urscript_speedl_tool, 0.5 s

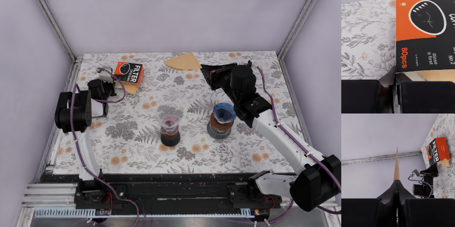R 108 616 556, -35 18 92, 7 98 -17, 0. L -309 915 723, 14 24 96, 99 5 -16, 2. Camera 953, -1 86 51, 100 2 0

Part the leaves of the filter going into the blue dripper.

speedl(in_tool([0.001, -0.001, 0.000, 0.00, 0.00, 0.00]), a=5) # right
rq_move(255) # right
speedl(in_tool([-0.001, 0.001, 0.000, 0.00, 0.00, 0.00]), a=5) # left
rq_move(255) # left
